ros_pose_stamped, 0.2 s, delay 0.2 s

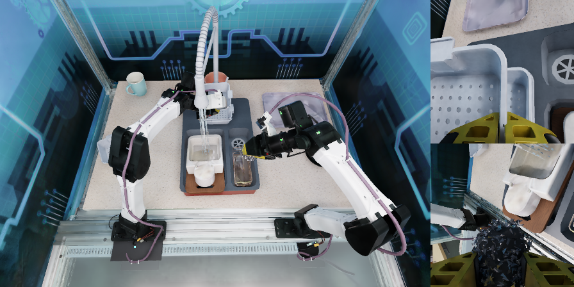R 186 -91 274, 6 79 -61, 21 -61 -76, 31. L 438 5 183, 31 -67 -68, -93 -5 -37, 3. Camera -166 13 940, 50 0 -86, -1 -100 -1
right_pose: {position: {x: 0.1861, y: -0.0911, z: 0.2742}, orientation: {x: -0.895, y: -0.080, z: -0.072, w: 0.433}}
right_gripper: {position: 0.0306}
left_pose: {position: {x: 0.4383, y: 0.0046, z: 0.1828}, orientation: {x: 0.615, y: -0.678, z: 0.384, w: 0.119}}
left_gripper: {position: 0.0027}

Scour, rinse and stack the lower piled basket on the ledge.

right_pose: {position: {x: 0.1864, y: -0.0909, z: 0.2745}, orientation: {x: -0.895, y: -0.081, z: -0.072, w: 0.434}}
right_gripper: {position: 0.0003}
left_pose: {position: {x: 0.4315, y: 0.0028, z: 0.1755}, orientation: {x: 0.611, y: -0.685, z: 0.373, w: 0.135}}
left_gripper: {position: 0.0000}
